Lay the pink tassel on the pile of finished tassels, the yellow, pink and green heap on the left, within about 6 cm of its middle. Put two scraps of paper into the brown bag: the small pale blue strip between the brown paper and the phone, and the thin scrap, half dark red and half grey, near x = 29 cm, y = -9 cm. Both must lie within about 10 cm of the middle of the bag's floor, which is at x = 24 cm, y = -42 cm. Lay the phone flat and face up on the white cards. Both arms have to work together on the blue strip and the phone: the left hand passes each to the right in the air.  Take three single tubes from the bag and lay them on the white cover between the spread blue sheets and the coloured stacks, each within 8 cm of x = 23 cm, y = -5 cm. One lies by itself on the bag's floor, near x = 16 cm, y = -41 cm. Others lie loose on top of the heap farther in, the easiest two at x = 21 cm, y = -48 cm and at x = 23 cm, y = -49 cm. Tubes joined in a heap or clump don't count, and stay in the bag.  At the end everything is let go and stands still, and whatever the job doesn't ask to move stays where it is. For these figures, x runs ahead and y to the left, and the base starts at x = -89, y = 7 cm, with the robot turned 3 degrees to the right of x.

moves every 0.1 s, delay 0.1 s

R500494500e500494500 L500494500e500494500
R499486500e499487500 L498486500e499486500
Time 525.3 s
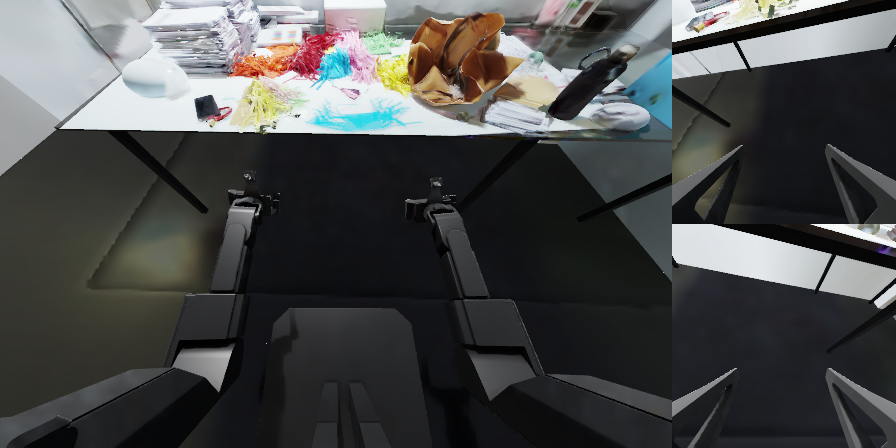C561 R575633348508554584599483502099e583607231 L435628350487552584598517505099e432606232

R498479500e499480500 L498480500e499479500
R499474500e499474500 L498474500e499474500
R499469501e500469501 L498469500e499469500
R499465500e500466501 L498466500e499465500
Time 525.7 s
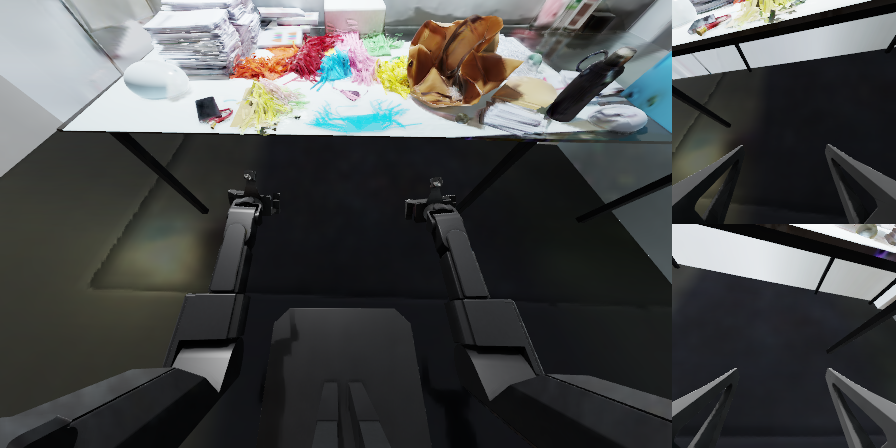C561 R575632348507554584599483502099e583607231 L435628350487553584598517505099e432606232

R499461501e499462500 L498461501e499461500
R499457502e499458500 L499458501e500458500
R500458501e499454500 L499457501e500454500
R500458501e499450499 L498457501e500450500
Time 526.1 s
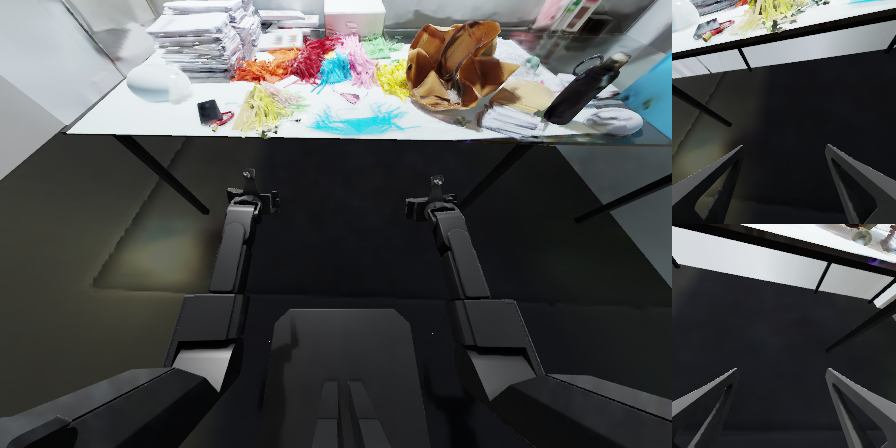C560 R575627352509555583599483501099e582604235 L436623355488554584599516504099e432603238

R501458501e498446499 L498458502e501446500
R500458501e496443499 L498458502e502442499
R500457501e495439499 L498457502e504439499
R500457502e494435499 L498455503e505435499
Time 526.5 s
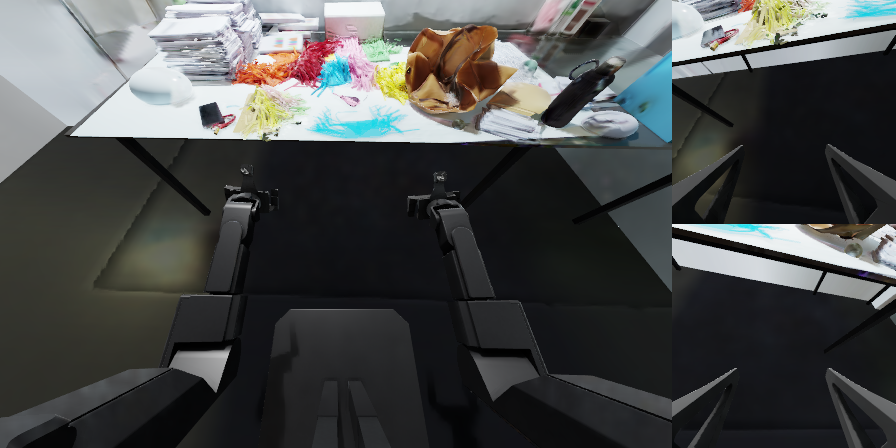C561 R578627348509556583599483501099e585606232 L438623351488554583599516504099e432606235

R500463502e493439499 L498462503e506439499
R500470503e492442499 L498469504e507442499
R500468502e491438499 L498468503e508438498
R500471501e491441499 L498471502e508441498
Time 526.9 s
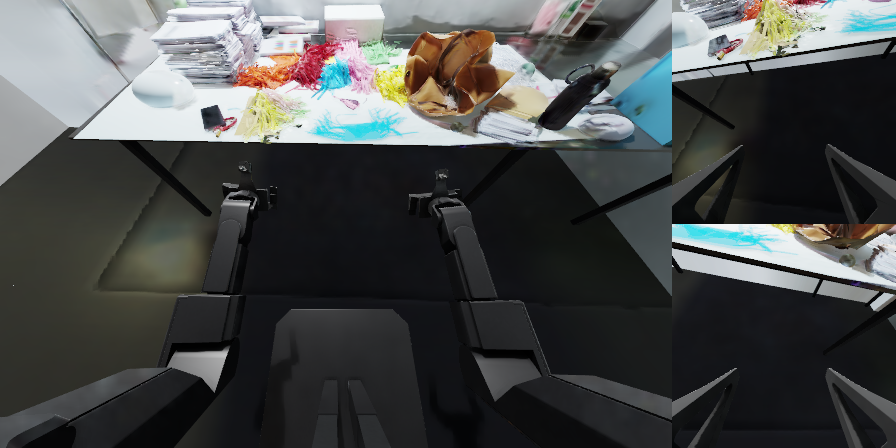C561 R574624349509555583599483501099e583606232 L435620352488553584599517504099e429605235

R500467502e491437499 L498467502e508437498
R500471502e491440499 L498470502e508440498
R500466502e491436499 L498466503e508436498
R500469502e491439499 L498469502e508439498
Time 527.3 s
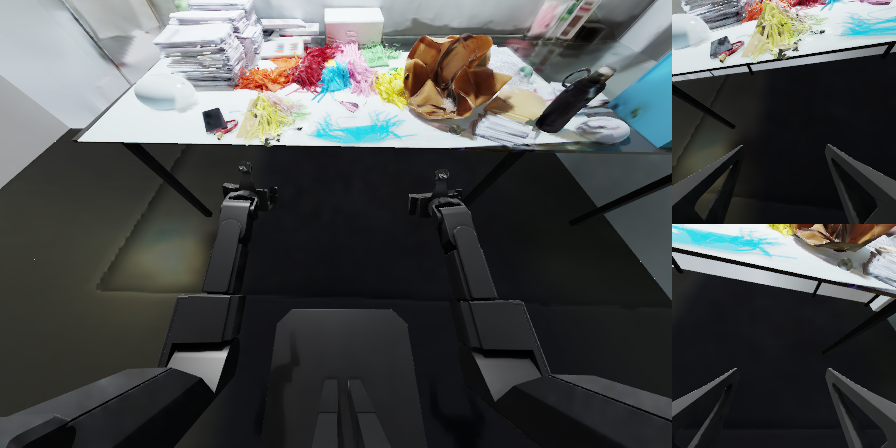C560 R577623352508555583599483501099e586604236 L437618354487553584599517504099e432604238

R500472502e491442499 L498471503e508442498
R500468502e491438499 L498468503e508438498
R500472501e491441499 L497471502e508441498
R500468502e491437499 L498467502e508437498
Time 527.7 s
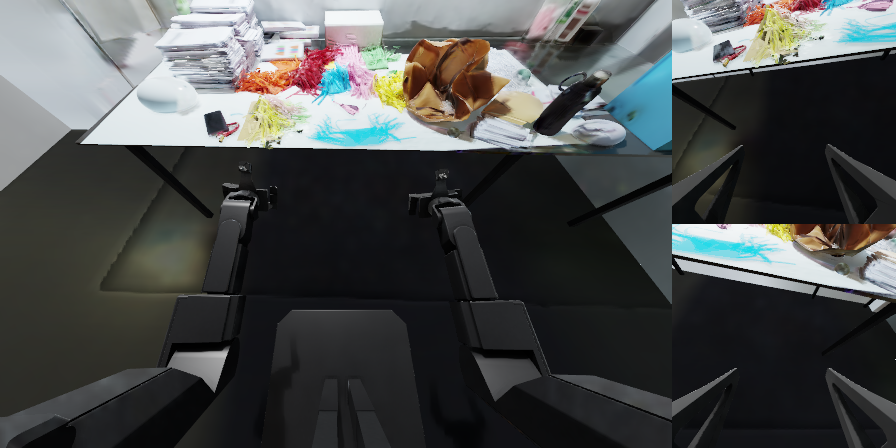C561 R575623348509555583599483501099e583605231 L435619351488553584599517504099e429605234

R500471502e491440499 L497470502e508440498
R500467502e491436499 L498466503e508436498
R500470502e491439499 L498469502e508439498
R500472502e491442499 L498472503e508442498
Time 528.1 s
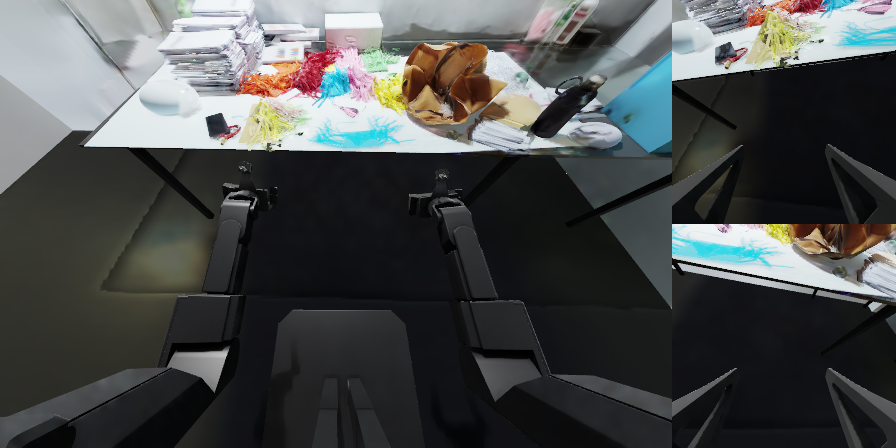C561 R578624348509555583599483501099e586606231 L438620351488554584599517504099e432605234

R500468502e491438499 L498468503e508438498
R500471501e491441499 L498471502e508441498
R500468502e491437499 L498467502e508437498
R500471502e491440499 L498470502e508440498
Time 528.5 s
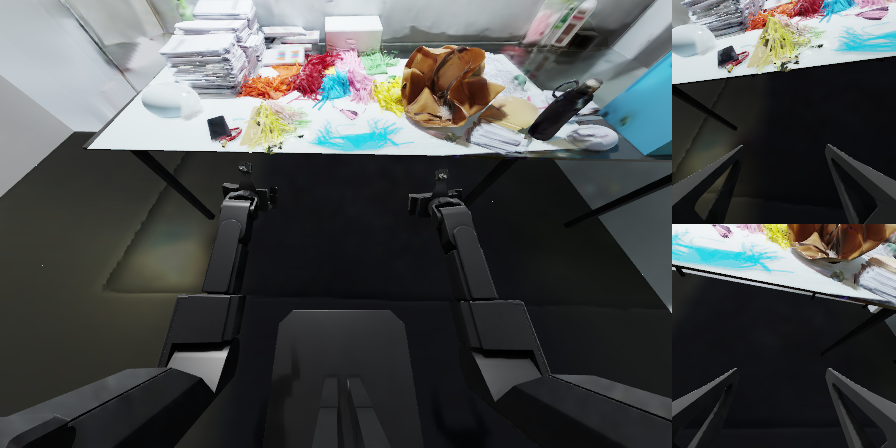C561 R573626348509555583599483501099e581608231 L433622351488553584599517504099e427607235

R500467502e491436499 L498466503e508436498
R500470502e491439499 L498469503e508439498
R500472502e491442499 L498472503e508442498
R500469502e491438499 L498468503e508438498
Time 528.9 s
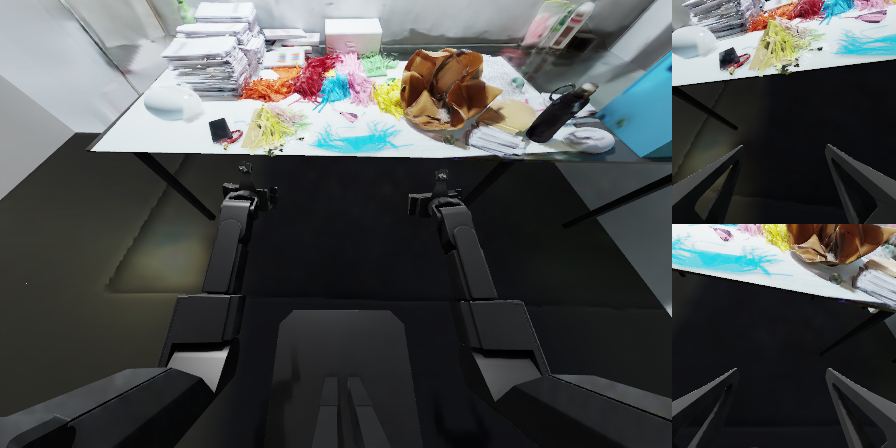C561 R573619349508555583599483501099e582601232 L433615352487553584599517504099e428601235

R500471502e491441499 L498471502e508441498
R500468502e491437499 L498467502e508437498
R500471502e491440499 L498471502e508440498
R500467502e491436499 L498466503e508436498
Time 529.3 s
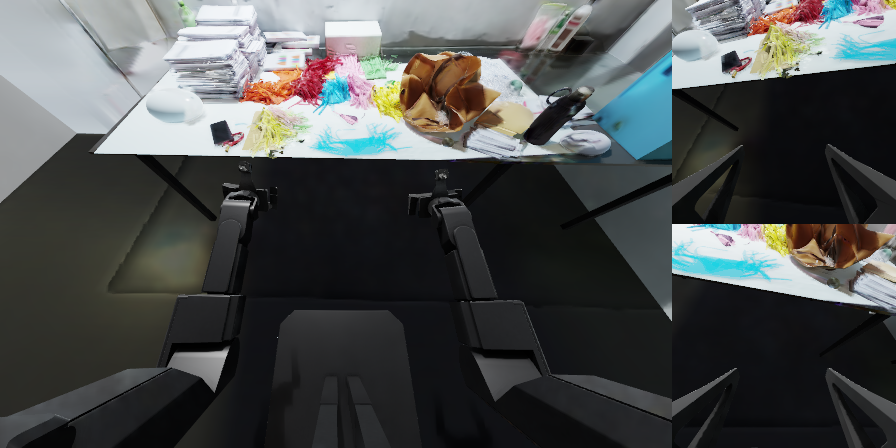C560 R575624349508555583599483502099e584605233 L435619351487553584599517505099e430605235

R500470502e491439499 L498469502e508439498
R500472502e491442499 L498472503e508442498
R500470502e491440499 L498469503e508439498
R500472502e491443499 L498473502e508442498
